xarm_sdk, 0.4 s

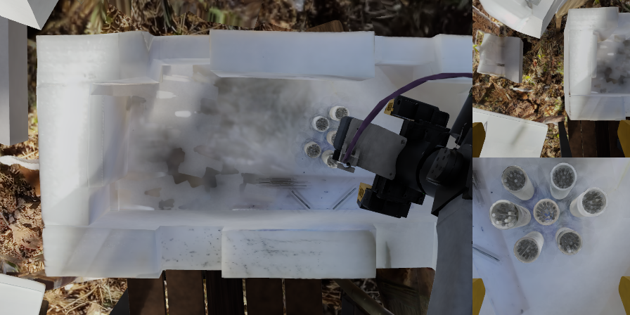R 373 -276 71, 10 30 -95, 96 -29 1, 92. L 275 200 389, 48 2 -88, 1 -100 -1, 93. Camera 442 -113 869, -10 3 -99, 0 -100 -3
right.set_servo_cartesian([372.7, -275.6, 70.8, 179.7, -18.6, 73.0])
right.set_gripper_position(841)
left.set_servo_cartesian([275.0, 200.4, 389.1, -179.1, -28.7, 0.2])
left.set_gripper_position(850)

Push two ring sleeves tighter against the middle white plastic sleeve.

right.set_servo_cartesian([377.3, -265.9, 81.7, 179.7, -23.2, 73.3])
right.set_gripper_position(848)
left.set_servo_cartesian([274.8, 200.5, 389.2, -179.1, -28.7, 0.2])
